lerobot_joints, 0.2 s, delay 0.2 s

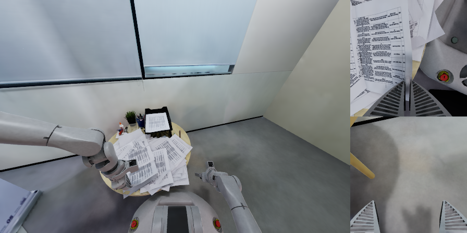R joints -67 1 1 -102 0 -55 0, 425 -227 -89, 49 0 -87, -2 -100 -1, 119. L joints -64 70 157 -135 -69 50 7, 278 277 91, 3 -5 -100, -90 -43 -1, 8. Base. Camera 47 24 756, 82 -2 -58, 0 -100 2
{"right_j1.pos": -67.4, "right_j2.pos": 1.1, "right_j3.pos": 0.5, "right_j4.pos": -101.6, "right_j5.pos": -0.1, "right_j6.pos": -55.0, "right_j7.pos": -0.3, "right_grip.pos": 99, "left_j1.pos": -64.0, "left_j2.pos": 69.7, "left_j3.pos": 156.9, "left_j4.pos": -134.6, "left_j5.pos": -69.0, "left_j6.pos": 50.3, "left_j7.pos": 6.5, "left_grip.pos": 7, "forward.pos": 0.0, "left.pos": 0.0, "turn_left.pos": 0.0}

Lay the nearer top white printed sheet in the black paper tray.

{"right_j1.pos": -67.4, "right_j2.pos": 1.1, "right_j3.pos": 0.5, "right_j4.pos": -101.6, "right_j5.pos": -0.1, "right_j6.pos": -55.0, "right_j7.pos": -0.3, "right_grip.pos": 99, "left_j1.pos": -63.7, "left_j2.pos": 70.2, "left_j3.pos": 157.0, "left_j4.pos": -136.2, "left_j5.pos": -70.1, "left_j6.pos": 50.9, "left_j7.pos": 8.9, "left_grip.pos": 4, "forward.pos": -0.1, "left.pos": 0.0, "turn_left.pos": 0.0}
